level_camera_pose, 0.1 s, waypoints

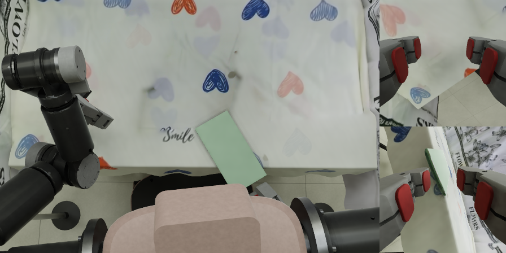R 184 1150 46, -51 14 85, 24 -93 29, 54. L -259 1075 260, 8 99 9, 74 0 -67, 90. Camera 1173, 0 98 19, 100 0 0
R546787262449514585524407529054 L435769315508599509574500433090

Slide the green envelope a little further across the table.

R546788261449514585576463553056 L435769315508599510574501433090
